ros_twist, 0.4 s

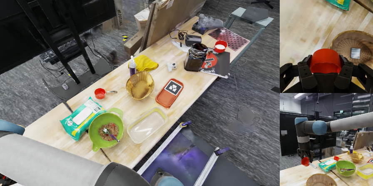R 545 278 193, 5 -13 -99, -94 -35 0, 57. Camera 146 2 771, 29 -42 -86, -83 -56 0

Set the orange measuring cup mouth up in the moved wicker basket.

twist: {linear: {x: -0.083, y: -0.032, z: 0.076}, angular: {x: 0.67, y: 0.25, z: -0.02}}
gripper: {position: 0.017}
